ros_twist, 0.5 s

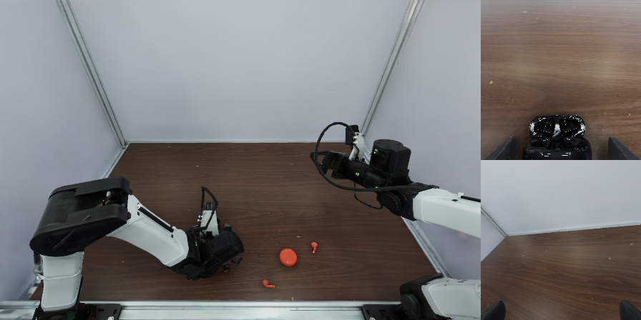R 357 -250 225, 84 49 -23, 38 -84 -40, 95. L 253 90 19, 90 1 -44, 1 -100 0, 78. Camera -173 -3 655, 77 1 -64, 0 -100 -1

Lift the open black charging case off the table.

right_twist: {linear: {x: 0.000, y: 0.000, z: 0.000}, angular: {x: 0.00, y: 0.00, z: 0.00}}
right_gripper: {position: 0.095}
left_twist: {linear: {x: -0.006, y: 0.009, z: 0.000}, angular: {x: 0.00, y: 0.00, z: 0.00}}
left_gripper: {position: 0.076}
